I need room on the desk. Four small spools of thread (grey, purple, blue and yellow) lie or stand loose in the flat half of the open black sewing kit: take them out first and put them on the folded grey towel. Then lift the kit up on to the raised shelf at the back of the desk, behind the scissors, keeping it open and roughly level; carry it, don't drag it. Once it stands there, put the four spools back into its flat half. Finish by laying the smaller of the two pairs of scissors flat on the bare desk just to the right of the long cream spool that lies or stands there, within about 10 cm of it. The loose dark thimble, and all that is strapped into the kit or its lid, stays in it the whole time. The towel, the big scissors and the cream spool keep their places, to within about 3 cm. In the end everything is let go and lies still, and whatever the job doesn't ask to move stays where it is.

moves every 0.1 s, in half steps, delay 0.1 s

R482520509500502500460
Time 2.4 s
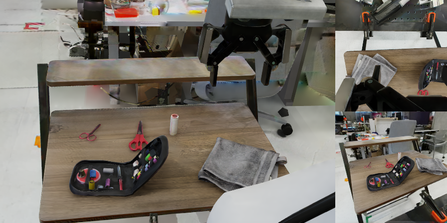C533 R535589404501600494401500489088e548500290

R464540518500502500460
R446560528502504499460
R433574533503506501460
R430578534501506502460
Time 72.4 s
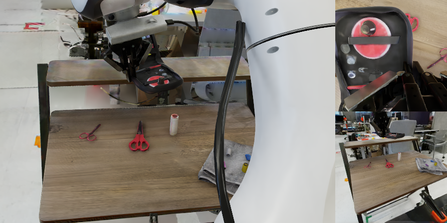C533 R483631486514599506411516457009e522530377

R495502558500438504491
R494504561500438504491
R492504561500438504491
R492504561500438506491
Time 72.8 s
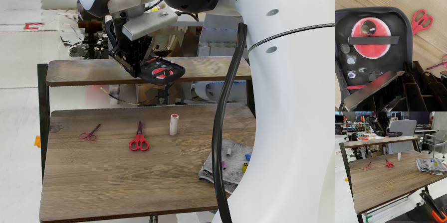C533 R486631493513599509429515431009e524534381

R492504561500438506491
R493504563500438506491
R493502563500438506491
R493502563500438506491
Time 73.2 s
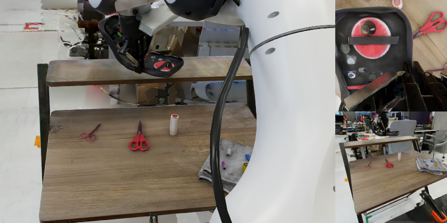C533 R488631499510599511448514416009e526538384

R492502561500438506491
R494502561500438504491
R493502559500438504491
R493504559500438504491
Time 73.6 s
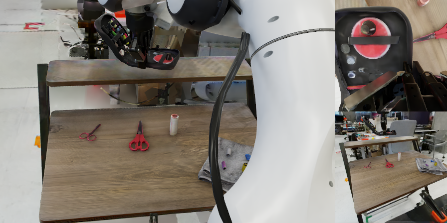C533 R489631507506599513474514405009e528544387

R492510555500442504491
R492516550500450506491
R489518543500460506491
R487520533500472506491
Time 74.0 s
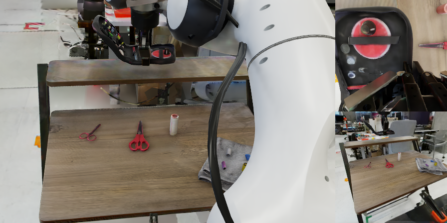C533 R491632513503599513498513401009e528553391

R486520525500482506491
R484518519500488506491
R482516516500490506491
R482516514501492504491
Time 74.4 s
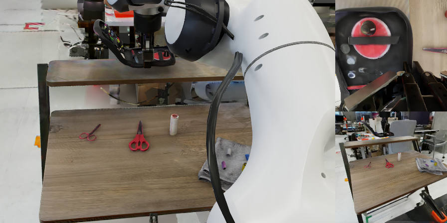C533 R492636515501599513505513401009e528559392

R481514512501492504491
R480508510501492504491
R480504508501492504491
R480498508501492504491
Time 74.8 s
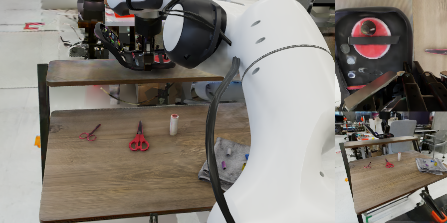C533 R492638516501599513505513401009e527562393

R481496506501492504491
R481496506501492504491
R480496504501492504491
R482498503501494504491
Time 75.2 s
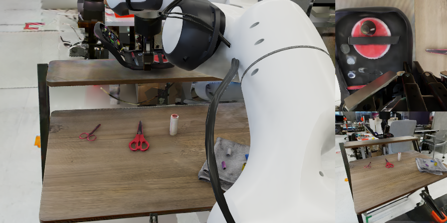C533 R491638517500599513506513401009e527563393

R487500501
R492502501
Re498508501
hold
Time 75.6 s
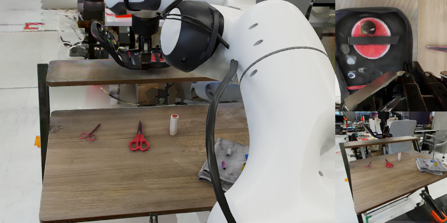C533 R489638517499599514508514401009e527564393

hold
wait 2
R501504502
R501510504
R501516504
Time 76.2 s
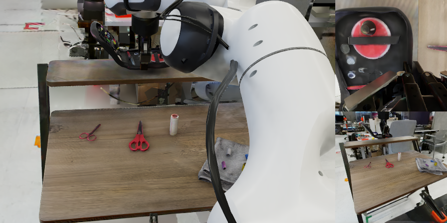C533 R489638517499599514508514401009e526565393

R500520506
R500516504e490536502
R498516505e488536503
R499516503e487534501
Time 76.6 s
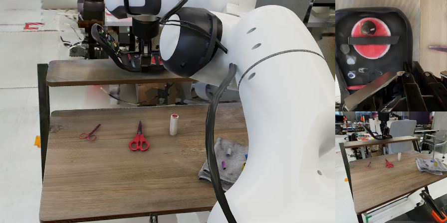C533 R489641518498599514508514401009e526567394

R501518504e487532501
R503516503e489530500
R503516501
R500516500e489524500
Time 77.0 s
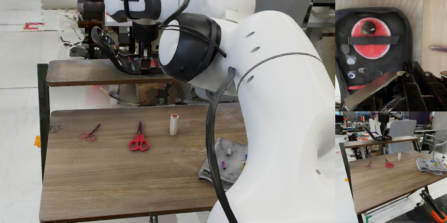C533 R489643518498599514507514401009e526570394

R498516501e489522500
R498514501e491522499
R500514500e491520499
R500514500e491520499
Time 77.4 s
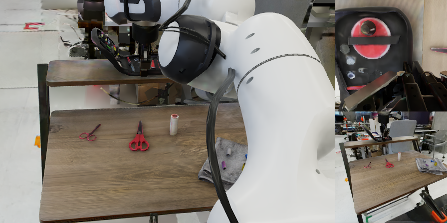C533 R489644518498599514508514401009e526571394

R502514499e491518499
R502514499e491518499
R501514497e491518499
R500500500
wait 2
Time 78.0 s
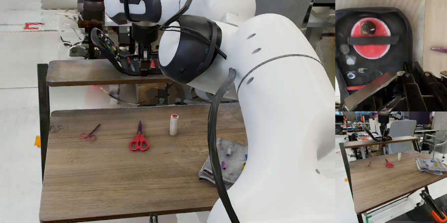C533 R489644518498599514508514401009e526571394

hold
hold
Re502492499
Re502490499
